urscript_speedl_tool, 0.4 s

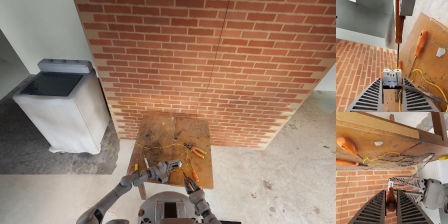R 154 1149 471, -37 23 90, -93 -7 -36, 23. L 93 1161 597, 83 29 47, -15 94 -31, 39. Camera 1293, 1 71 70, 100 -2 0

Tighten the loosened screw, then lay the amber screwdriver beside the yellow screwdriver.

speedl(in_tool([0.000, 0.000, 0.000, 0.00, 0.00, 0.00]), a=5) # right
rq_move(228) # right
speedl(in_tool([0.004, 0.001, 0.002, 0.00, 0.00, 0.00]), a=5) # left
rq_move(194) # left
